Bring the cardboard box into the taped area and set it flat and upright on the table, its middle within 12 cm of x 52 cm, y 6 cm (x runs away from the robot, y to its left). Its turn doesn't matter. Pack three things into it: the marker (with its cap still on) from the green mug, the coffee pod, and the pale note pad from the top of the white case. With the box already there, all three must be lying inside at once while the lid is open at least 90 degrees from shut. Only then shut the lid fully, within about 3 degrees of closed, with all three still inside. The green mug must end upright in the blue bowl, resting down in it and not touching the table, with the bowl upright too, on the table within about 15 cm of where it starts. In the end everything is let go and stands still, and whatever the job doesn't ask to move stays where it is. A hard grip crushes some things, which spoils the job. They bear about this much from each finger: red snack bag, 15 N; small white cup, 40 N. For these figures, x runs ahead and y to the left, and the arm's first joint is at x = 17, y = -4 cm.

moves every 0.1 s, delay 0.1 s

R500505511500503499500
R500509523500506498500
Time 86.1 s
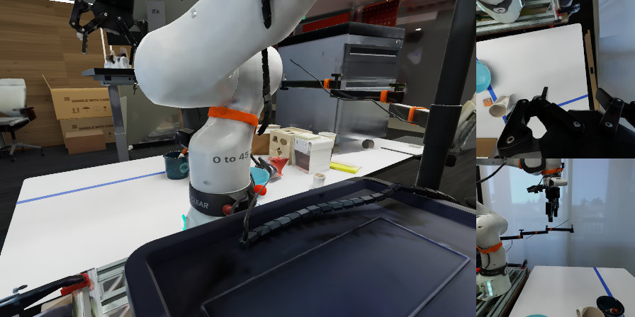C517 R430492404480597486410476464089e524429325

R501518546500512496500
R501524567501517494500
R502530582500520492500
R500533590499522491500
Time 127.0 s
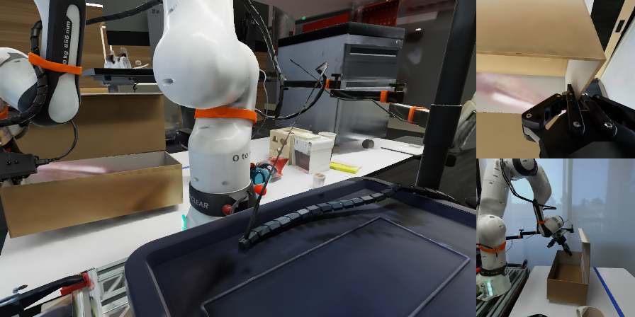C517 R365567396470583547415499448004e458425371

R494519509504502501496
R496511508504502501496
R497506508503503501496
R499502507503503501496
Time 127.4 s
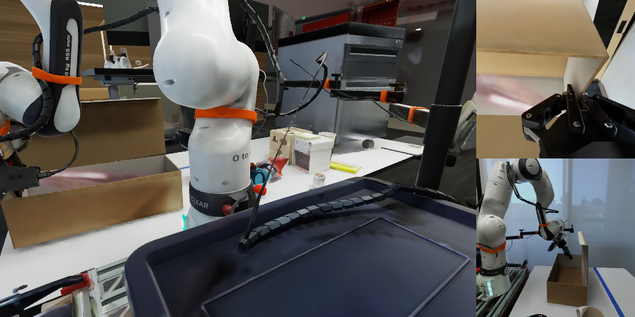C517 R364572397470582548415500448004e454428373

R499500507503503501496
R499500506503502501534
R500500506503502501534
R500501505502502500531
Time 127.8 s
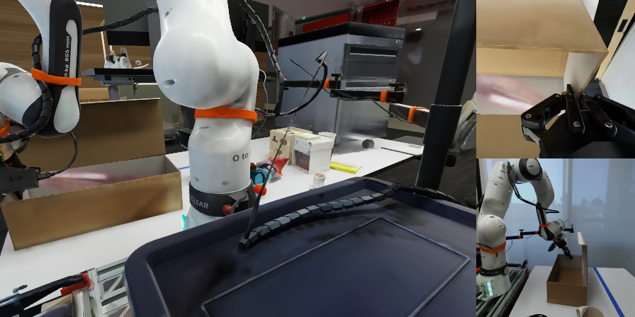C517 R364571398470581550414500448016e453428373

R501502504501502500522
R501502502500501500513
R501502501
hold
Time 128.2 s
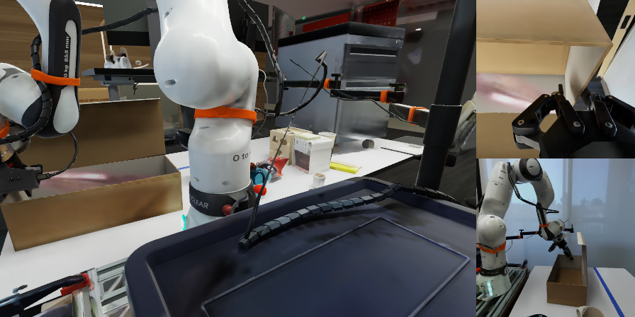C517 R364571399470581551414500449038e453428373

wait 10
R500489499
R500478499
R502459500
R505442500
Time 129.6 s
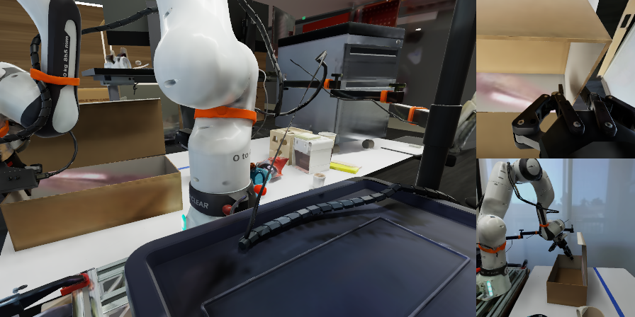C517 R363570399470581551413500450038e454428372

R514432501498500497500
R526429503496500495500
R537436505494500493500
R545444509493500492500
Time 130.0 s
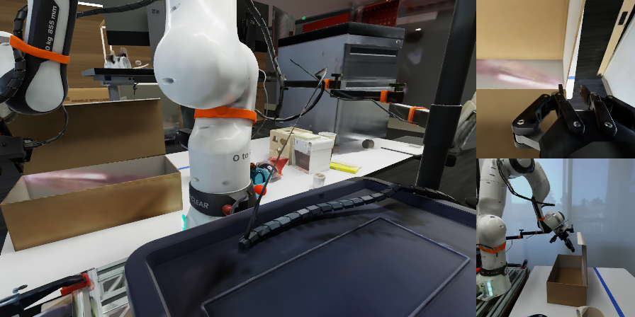C517 R362553400473583549412500452038e465422369

R550453512492499491500
R552458513492499491500
R556463516490499491500
R559466517489499490500
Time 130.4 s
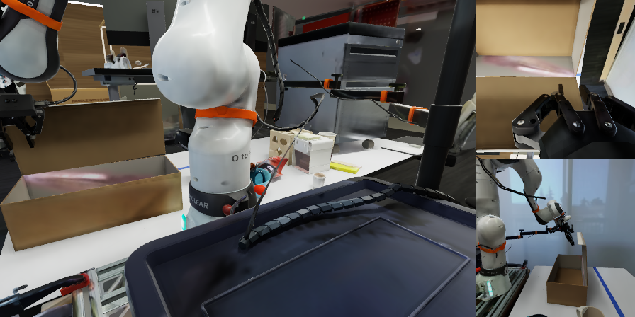C517 R372538404479588542412501453038e482417365

R563469519486499490500
R564471519484498490500
R560476517483498491500
R555481515482497493500
